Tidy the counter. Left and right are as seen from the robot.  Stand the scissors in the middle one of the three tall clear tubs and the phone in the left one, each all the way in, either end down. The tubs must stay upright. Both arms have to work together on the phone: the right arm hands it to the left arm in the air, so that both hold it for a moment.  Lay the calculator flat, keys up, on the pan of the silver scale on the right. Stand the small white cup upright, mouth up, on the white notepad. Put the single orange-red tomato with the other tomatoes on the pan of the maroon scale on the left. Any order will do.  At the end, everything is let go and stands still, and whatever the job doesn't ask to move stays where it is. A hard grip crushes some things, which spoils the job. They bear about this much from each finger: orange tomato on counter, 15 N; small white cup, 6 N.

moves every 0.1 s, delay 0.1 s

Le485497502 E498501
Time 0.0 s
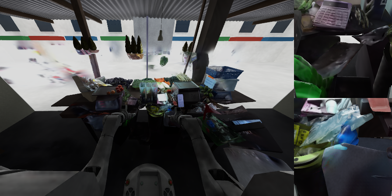C533 R567665410501565576600501498119e554603263 L455659412505563578600496498118e437602265 E500533

Le471493504
L494500501e465490505
L492500502e465488507
L492499502e465485508
L491499502e466483510
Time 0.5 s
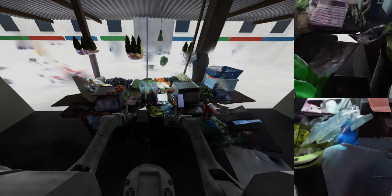C533 R567665410501565576600501498119e554603263 L457659412506563578600493497118e425598268 E500533

L491500501e465480512
L486502500500499504500e463476514
L486503499500498503500e463472516
L487505497e464469518
L487506496498498502500e466467520
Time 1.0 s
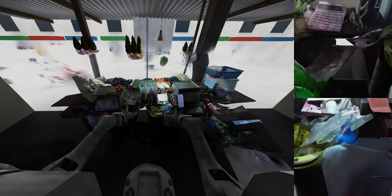C533 R567665410501565576600501498119e554603263 L458657413507561579600495496118e413590273 E500533

L488507496498498501500e469465521
L488507496498498500500e472464522
L486507495498497501500e475462523
L485507495498497501500e478461525
L485506496498497500500e481460525
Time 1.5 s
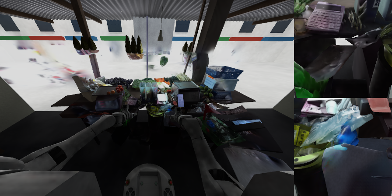C533 R567665410501565576600501498119e554603263 L459658413507561579600495495118e404577282 E500533

L485506496498497500500e485459527
L483505497498497501500e488459527
L484505496498497501500e491458529
L485507495498497500500e495456531
L486506496499497500500e498453535
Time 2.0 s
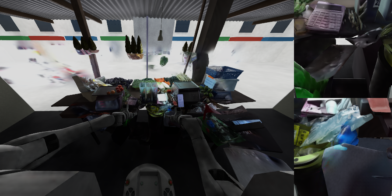C533 R567665410501565576600501498119e554603263 L460657413507562578600495494118e400566291 E500533

L481507495498496500500e501449538
L475508495498495501500e505445541
L470509495498494501500e509441543
L464509495498494502500e513437546
L457509495498493502500e518433548
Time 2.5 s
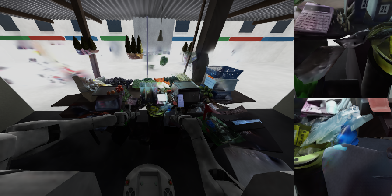C533 R567665410501565576600501498119e554603263 L467657413512561578599493491118e402558300 E500533

L451510495498492503500e524430550
L444509496498491504500e530428551
L435509498498490505500e536425552
L427507500499489506500e543423553
L418506502499488507500e550422553
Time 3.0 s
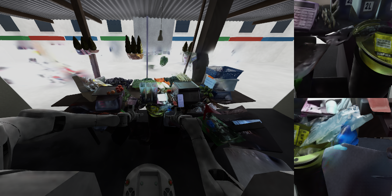C533 R567665410501565576600501498119e554603263 L478658411518562577598489487118e408551308 E500533

L409504506500487508500e557421552
L399501509501486510500e563421551
L389498514502485511500e570422548
L379495519503485513500e576423546
L369491526504484515500e582425542
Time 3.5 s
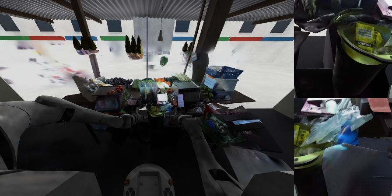C533 R567665410501565576600501498119e554603263 L490662404525565572597481484118e418545317 E500533

L360487532506483516500e587427538
L352481540508482518500e591431534
L344476547510482519500e580436527
L339470554512481520500e568442521
L336464561514481521500e556448516
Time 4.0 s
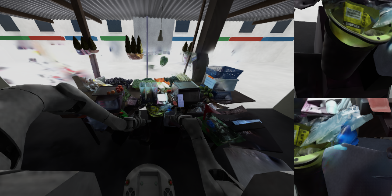C533 R567665410501565576600501498119e554603263 L495669396529569566596476484118e432538324 E500533

L337460565515481521500e543454512
L345457565515482520500e531460508
L356457561514483518500e518467505
L373459554513485516500
L392466543510486512500
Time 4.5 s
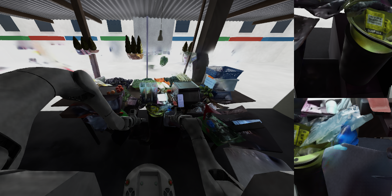C533 R567665410501565576600501498119e554603263 L480665404520566572598486486118e444530327 E500533

L399477532507486510500
L399481528506486510500
L399482528506486510500
L399482527506486510500
L399482527506486510500
L424489517504490508500
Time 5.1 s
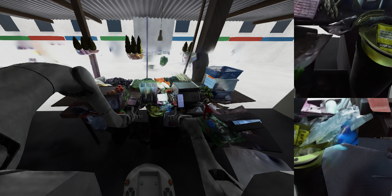C533 R567665410501565576600501498119e554603263 L468660410512564576599490492118e444527327 E500533

L447496507502493506500
L466499503501496504500
L480500501500498502500
L488501500
L493501500
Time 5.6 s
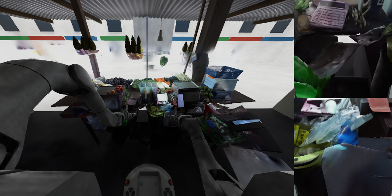C533 R567665410501565576600501498119e554603263 L456659412505563578600495497118e442526327 E500533

L496501499
L497501500
L498501500
hold
hold
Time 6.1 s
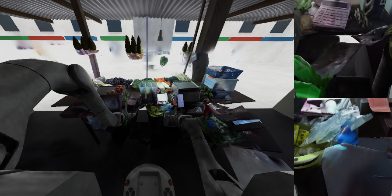C533 R567665410501565576600501498119e554603263 L455659412505563578600495498118e440523326 E500533

hold
L489490493495493501500
L479480486490487501500
L479472485489486500500
L476470485489485500500e471457489
L476470485489485500500e467462486
L473472484489485500500
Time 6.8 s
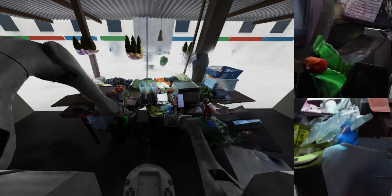C533 R567665410501565576600501498119e554603263 L443648404486577563597498524118e434508324 E500533

L485483491493491500500
L498492499e492495496
Le494501499
hold
hold
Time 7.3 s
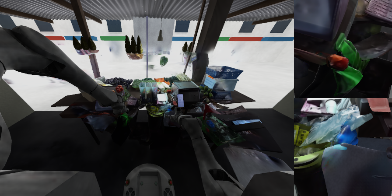C533 R567665410501565576600501498119e554604263 L439644402481580556595500532118e429501321 E500533

hold
R493496499501498500500e501501498
R474486495502493499500e502503489
R446474487504486498500e505505479
R423465474505481497500e508506469
R406462458505478498500e510505462
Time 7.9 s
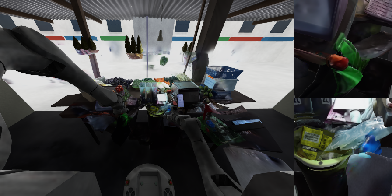C533 R546655405488561578599498516119e556605255 L439644402481580556595500532118e429501321 E500533

R397461442505476501500e511504459
R399463430503476503500e512502458
R410468426502478503500e511500463
R431474436501483503500e510498470
R460484458500490502500e506498481
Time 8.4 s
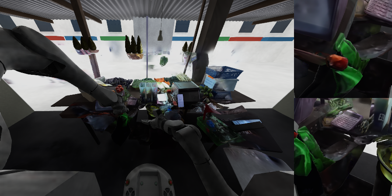C533 R497636373456555571585501552119e560606239 L439644402481580556595500532118e429501321 E500533

R485493482500496501500e503499491
R497499496
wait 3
B505500499
B510500498
B515500497
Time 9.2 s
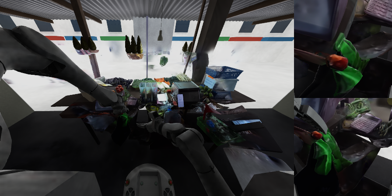C533 R494634368453555569583502555119e561606236 L439644402481580556595500532118e429501322 E500533

B519500496
B521500495
B521500494
B522499494
B521499495
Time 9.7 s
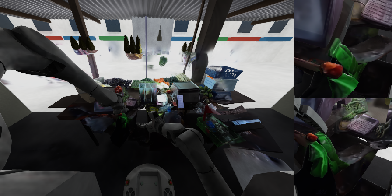C534 R494635371453555569583501555119e562606238 L440645404481580556595500532118e429502323 E500533

B522499495
B522499495
B522499495
B522499495
B521498495
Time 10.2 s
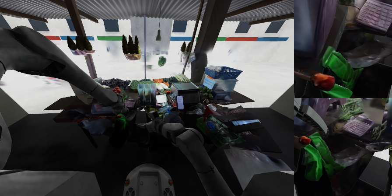C534 R493633371453555570584501555119e560604238 L439642404481580556595500531118e428500323 E500533

B521498494
B521498494
B522498494
B522498495
B522498495
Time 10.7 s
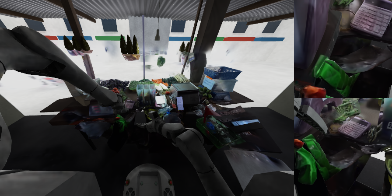C533 R497636367454555570584501554119e562607233 L443645401482580557595500530118e431503320 E500533

B522498495
B522498494
B522498494
B522498494
B522497495
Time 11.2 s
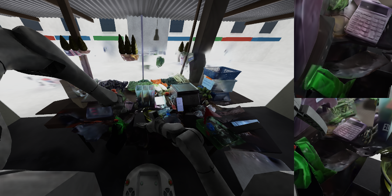C534 R492630368454555570584501554119e559601235 L438639402482580557595500531118e427497321 E500533

B522497495
B521497495
B521498495
B521498495
B522498495
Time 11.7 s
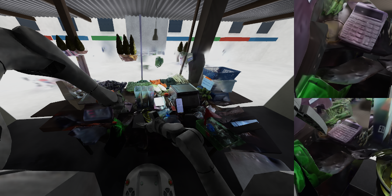C533 R494633368453555569583501555119e562604236 L439642402481580556595500532118e429499321 E500533

B522498494
B522498494
B522498494
B522498495
B522498495
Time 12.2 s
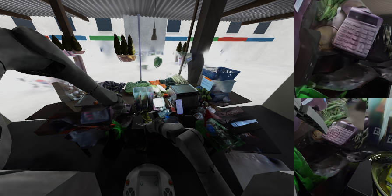C533 R493632367454555570584501554119e559603234 L439641401482580557595500531118e427499320 E500533

B522498495
B522498495
B522497495
B522497494
B522497494
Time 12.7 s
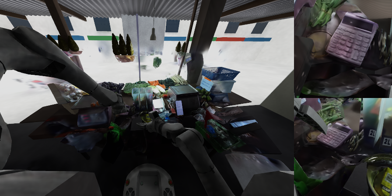C533 R495630366453555570584501555119e563601233 L441639400481580556595500532118e430497319 E500533

B522498495
B521498495
B521498495
B521498495
B522498495
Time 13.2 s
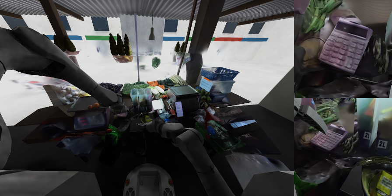C533 R495631368454555570584501555119e562602235 L441640402481580557595500531118e430497321 E500533

B522498495
B522498494
B522498494
B522498494
B522498495
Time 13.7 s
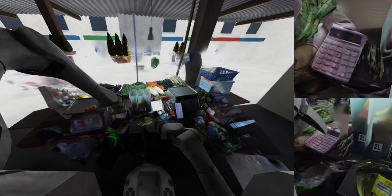C533 R494631369454555570584501554119e560602235 L440641403482580557595500530118e429498322 E500533

B522498495
B522498495
B522498495
B522498494
B517498496
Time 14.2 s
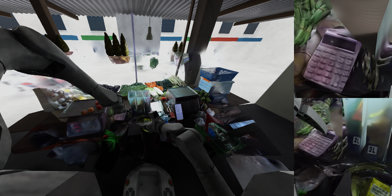C533 R490633371452555569583501556119e559605239 L435643404480580556594500533118e425500322 E500533

B512498498
B507498499
hold
hold
hold
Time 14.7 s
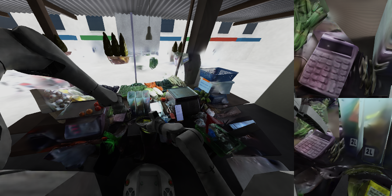C534 R496636367453555569583501555119e564607234 L441645400481580556595500532118e430503319 E500533

hold
L497504504499502500500
L493508507499504500500
L490509509499505501500e486510499
L491509509498505501500e485512498
L487511506498504501500
L489511507498504501500
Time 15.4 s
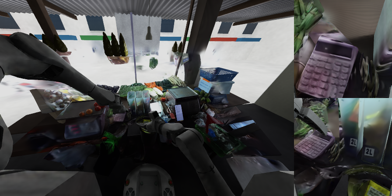C534 R496636367453555569583501555119e564607234 L438649404485582556597502523118e427506319 E500533

L492508506499503501500
L493507507499504501500
L492509507498505501500e493509500
L491509508498505501500e493510500
L488511506498504500500
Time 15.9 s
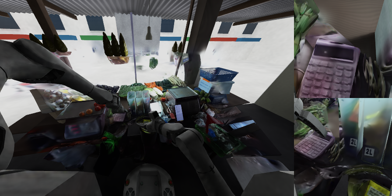C534 R496636367453555569583501555119e564607234 L435653408488583555599504516118e426509319 E500533

L490510508498504501500
L489510508498504501500
L493508506499504501500
L494509506499504501500
L495510508499504501500e498512501
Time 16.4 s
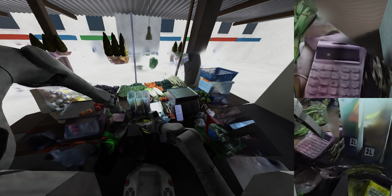C534 R496636367453555569583501555119e564607234 L431657411491584553600505509118e426514320 E500533

L493511508498504501500e498514502
L491514506498503501500
L492513507498504501500
L495512508499504500500
L495510507499503501500
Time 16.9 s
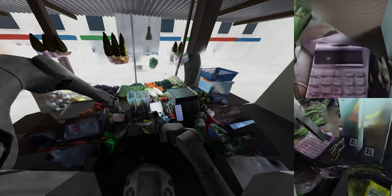C534 R496636367453555569583501555119e564607234 L428662415494585552600506502118e428520321 E500533

L496511507499503501500
L498512508499504501500
L498513508499503501500
L499513508499503500500
L499513508499503500500
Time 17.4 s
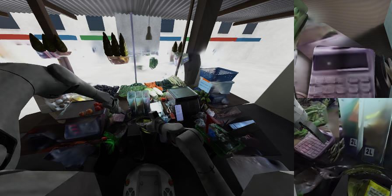C534 R496636367453555569583501555119e564607234 L427668419496586551600507497118e432527323 E500533

L498513508498503501500
L499512507499503501500
L500513505
L500515503
L501512502
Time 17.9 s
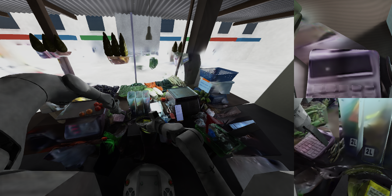C534 R496636367453555569583501555119e564607234 L426674423497586550599508493118e438536324 E500533

L501512502
L501513503
L501512501
L502507499499500499495
L502502500499500499495
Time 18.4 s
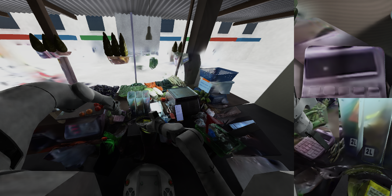C534 R496636367453555569583501555119e564607234 L425679423497587550599508492117e441543323 E500533

L502500501500499500490
L502500501500499500490
L502500501500500499495
L502500501500500499495
L503477494500498499495
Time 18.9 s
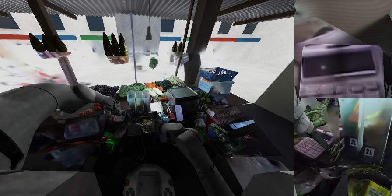C534 R496636367453555569583501555119e564607234 L426679424497587550599508492114e439539323 E500533

L506454489500497499505
L511438487503493497500
L512437483504488496500
L513441478503487495500
L514441479503487495500
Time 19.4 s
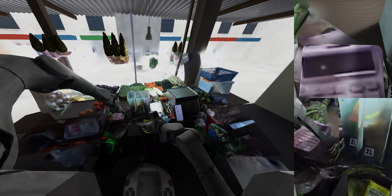C534 R496636367453555569583501555119e564607234 L431657411493587549600504507114e427514320 E500533

L513438486503490496500
L511436493502493497500
L508434503502497498500
L507434508502501499500
L507435511501504500500
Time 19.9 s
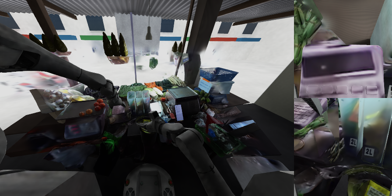C534 R496636367453555569583501555119e564607234 L435627407492586550599499517114e418494310 E500533

L509436512501505500500
L515441517501510500500
L522448520501516500500
L525459520502519501500
L526468519501520501500
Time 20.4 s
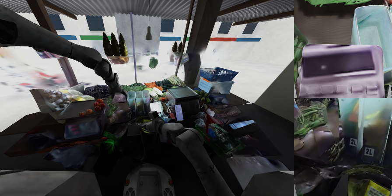C534 R496636367453555569583501555119e564607234 L445602413503586551600499496114e421482305 E500533

L527473518500520501500
L526475518500520501500
L514486510500511501500
L502496504
hold
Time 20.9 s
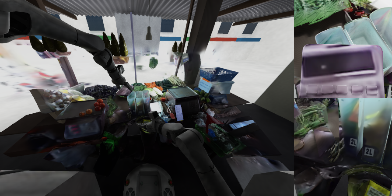C534 R496636367453555569583501555119e564607234 L455592419515586548596499471114e428480307 E500533

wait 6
B504494495
B506489490
B508485486
B509482483
B510481483
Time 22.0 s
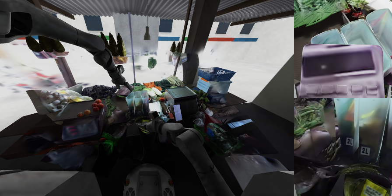C534 R498636367454555570584501555119e564607234 L457592420515586548596500471114e430480308 E500533

B510480483
B510480483
B510480483
B510480483
B510480483
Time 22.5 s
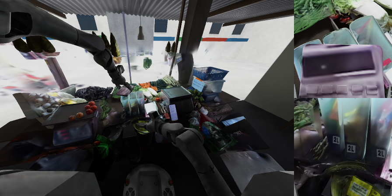C533 R496634366454555570584501554119e562605233 L455591420515586548596500471114e427478307 E500533

B510480483
B510480483
B510480483
B510481483
B510481483
